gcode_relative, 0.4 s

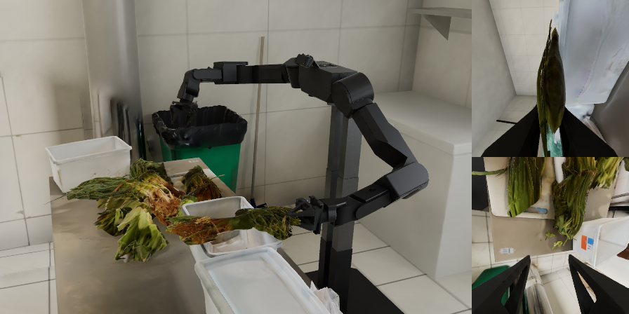R 502 -397 216, 39 22 -89, 90 12 42, 62. L 397 524 169, 100 4 6, 6 1 -100, 23. Camera 987 1685 833, -32 -88 -34, -94 34 0

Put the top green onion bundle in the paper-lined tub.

T1 G91 G1 X0.0 Y0.0 Z0.1 A0.0 B0.0 C0.0 S61.6
T2 G91 G1 X0.3 Y0.0 Z-0.4 A-0.2 B0.0 C0.0 S69.5
